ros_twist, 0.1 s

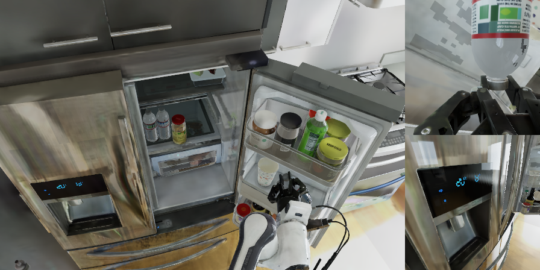R 317 -361 337, 95 -31 -11, 20 80 -56, 29. Camera -257 52 1235, 67 -13 -73, -20 -98 0

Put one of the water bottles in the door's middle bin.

twist: {linear: {x: -0.029, y: -0.140, z: -0.025}, angular: {x: 0.71, y: -0.13, z: -0.11}}
gripper: {position: 0.000}
